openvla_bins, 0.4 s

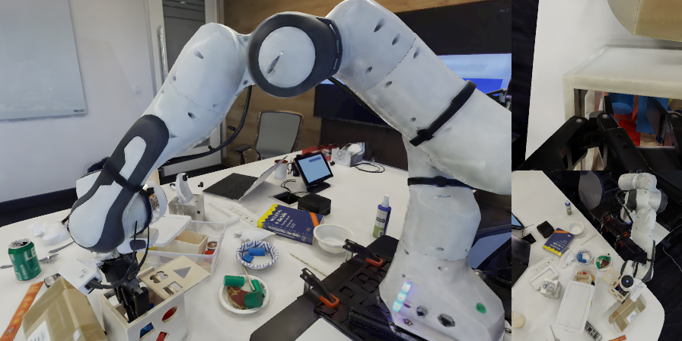R -269 338 631, 18 97 17, -75 2 66, 38. Camera 635, 3 -94 -33

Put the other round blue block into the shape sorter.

129 113 123 128 128 128 111
